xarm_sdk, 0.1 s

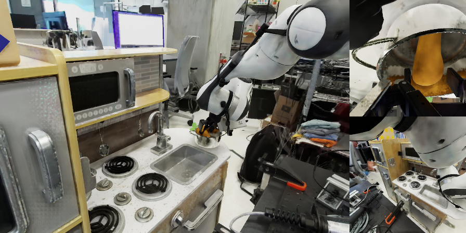R 719 -403 119, 48 -18 -86, 35 94 0, 50. Camera 248 400 552, 59 -71 -37, -76 -65 4
arm.set_servo_cartesian([718.5, -403.4, 119.0, 179.8, 30.9, 159.7])
arm.set_gripper_position(506)

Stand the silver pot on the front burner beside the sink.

arm.set_servo_cartesian([717.7, -402.6, 121.4, 180.0, 30.9, 160.2])
arm.set_gripper_position(503)
